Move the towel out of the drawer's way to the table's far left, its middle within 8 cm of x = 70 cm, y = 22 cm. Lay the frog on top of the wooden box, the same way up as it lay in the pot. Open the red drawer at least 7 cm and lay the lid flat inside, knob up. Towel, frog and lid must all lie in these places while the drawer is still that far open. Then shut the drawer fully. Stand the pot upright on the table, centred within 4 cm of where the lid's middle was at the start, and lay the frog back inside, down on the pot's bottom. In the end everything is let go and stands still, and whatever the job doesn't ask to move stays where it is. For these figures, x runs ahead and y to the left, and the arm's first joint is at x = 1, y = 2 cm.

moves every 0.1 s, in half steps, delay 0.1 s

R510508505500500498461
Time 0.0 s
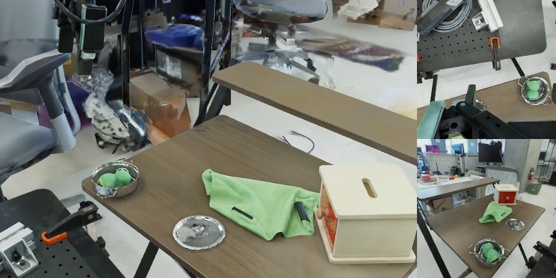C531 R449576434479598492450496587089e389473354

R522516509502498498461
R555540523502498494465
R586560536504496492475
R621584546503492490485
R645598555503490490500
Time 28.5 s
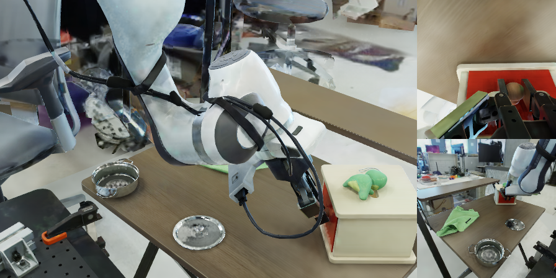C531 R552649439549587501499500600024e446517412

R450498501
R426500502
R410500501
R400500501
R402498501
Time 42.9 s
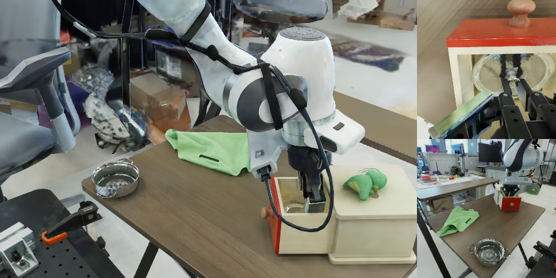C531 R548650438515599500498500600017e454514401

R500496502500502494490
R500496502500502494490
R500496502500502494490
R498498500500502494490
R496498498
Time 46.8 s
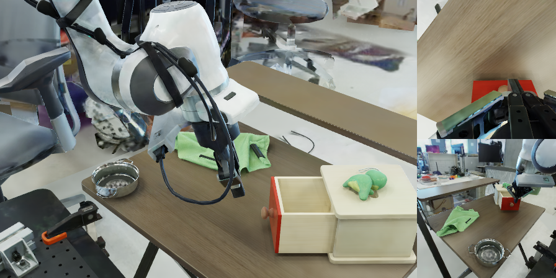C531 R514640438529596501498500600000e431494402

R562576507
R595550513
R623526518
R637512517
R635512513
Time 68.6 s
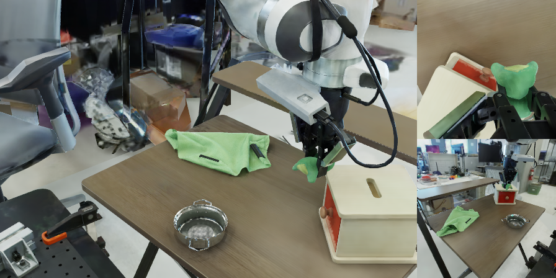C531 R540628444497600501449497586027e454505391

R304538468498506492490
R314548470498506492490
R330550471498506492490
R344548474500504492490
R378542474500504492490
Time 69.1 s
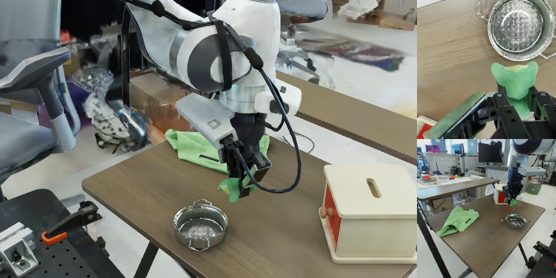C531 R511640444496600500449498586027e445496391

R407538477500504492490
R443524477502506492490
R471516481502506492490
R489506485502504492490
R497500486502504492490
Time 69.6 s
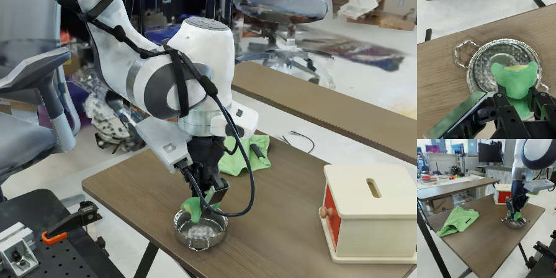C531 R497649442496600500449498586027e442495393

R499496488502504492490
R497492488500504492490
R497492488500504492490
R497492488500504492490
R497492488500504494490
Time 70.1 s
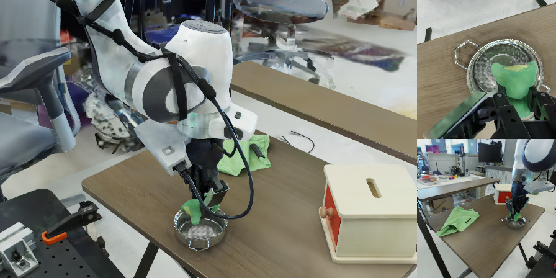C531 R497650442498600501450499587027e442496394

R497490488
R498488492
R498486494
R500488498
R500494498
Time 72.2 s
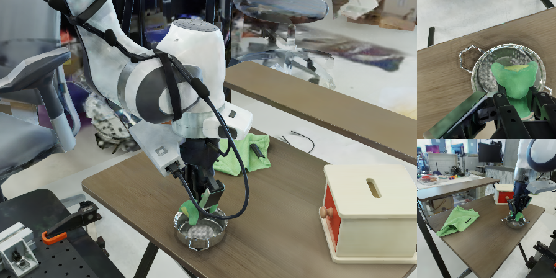C531 R496648440500600500451500587027e441495393

R504510502
R504520500
R504534500
R506544500
R508546502
R510544503
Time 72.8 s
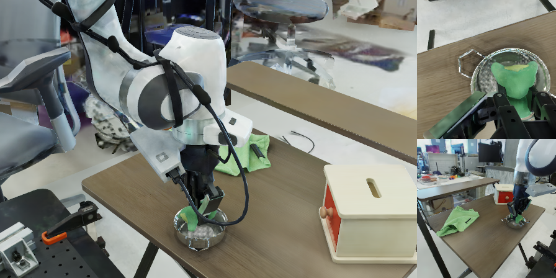C531 R496653440498600499451500587027e443497395

R510534503
R510526503
R512518503504500496490
R512512503504500496490
R512508503504500496490
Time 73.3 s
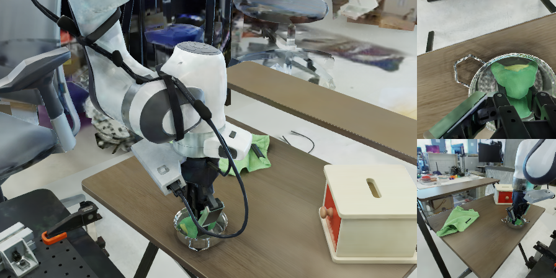C531 R496658440498600498451500587027e445500397

R510504503504500496490
R510502503504500496519
R510502503506500496519
R510502501504500496519
R506502500504500496511
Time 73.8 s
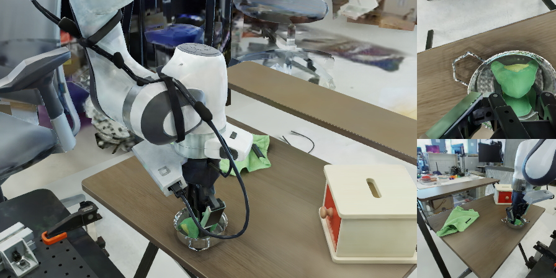C531 R496658440499600499451500587040e446501397

R504502498
R502500496
R500500494
R498498494
R496498496
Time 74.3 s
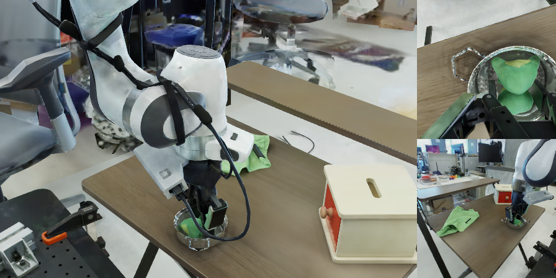C531 R498659441500600501452500587046e446502398

R496498496
R496496498
R498496498
R498496500
R498496500
R498494500
R498494500
R498494500
R498496500
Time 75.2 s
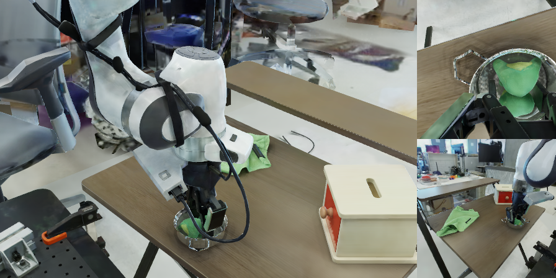C531 R497659440500600501451500587046e446501397

R498496500
hold
R498486500
R498476500
R498442500
R498414500
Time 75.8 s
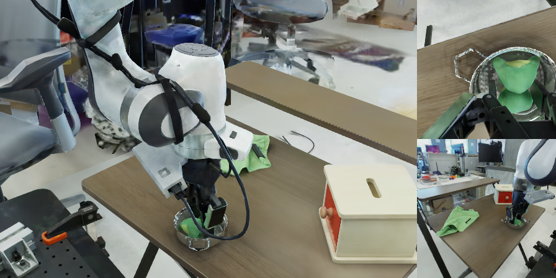C531 R498656441501600501451499587046e444498395

R494384496
R492366494
R490372493
R486388493
R485420491
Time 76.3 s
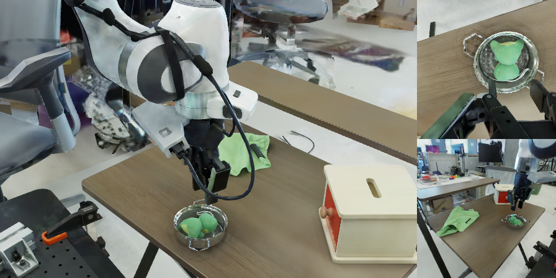C531 R499635441502600502451499587046e436489388

R486448493
R488474495
R490492497
R492500498
R492502500
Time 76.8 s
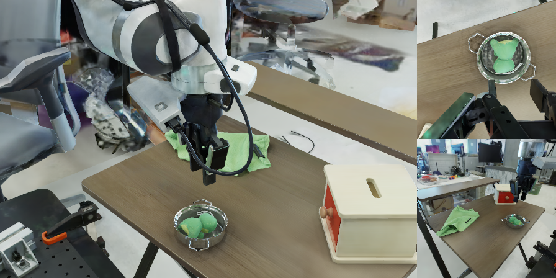C531 R498629440502600502451499587046e431484384

R494502500
R496500502
R496500502
R500498504
R502498506
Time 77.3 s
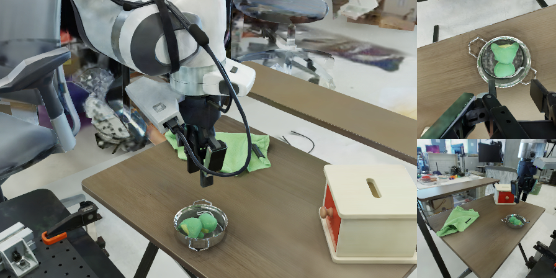C531 R496629440501600501451500587046e431484384

R504498506
R504498504
R504500502
hold
hold
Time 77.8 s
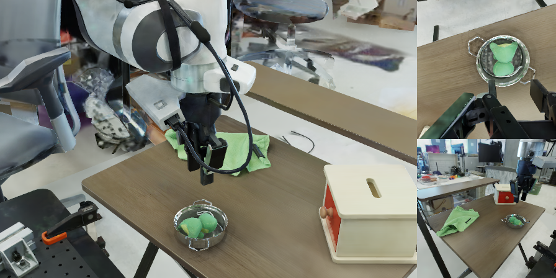C531 R497628440500600501451500587046e431484384

hold
hold
hold
hold
hold
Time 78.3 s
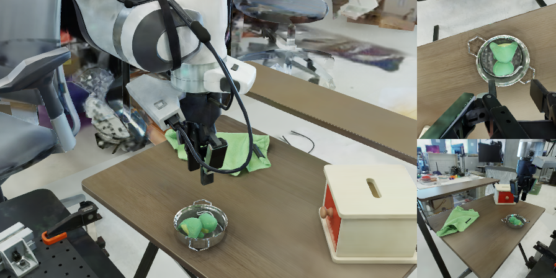C531 R497628440500600501451500587046e431484384

hold
hold
hold
hold
hold
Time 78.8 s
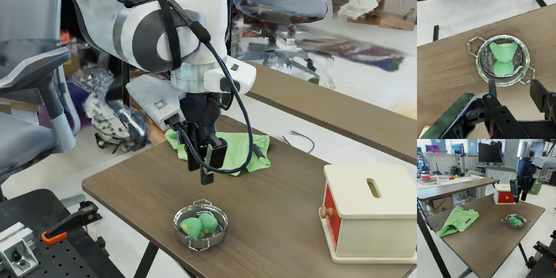C531 R497628440500600501451500587046e431484384

done
